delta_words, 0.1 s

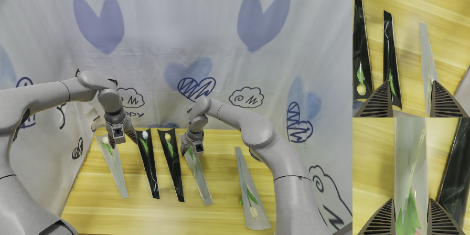R 69 912 666, -4 98 19, -97 1 -25, 76. L -242 758 603, -3 99 12, -96 0 -26, 94. Camera 937, 0 70 72, 100 1 0

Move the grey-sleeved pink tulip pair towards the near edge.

R right 1 up 50 near 8 tipaway 1 ccw 2 tipleft 1 close 1 L right 0 open 1
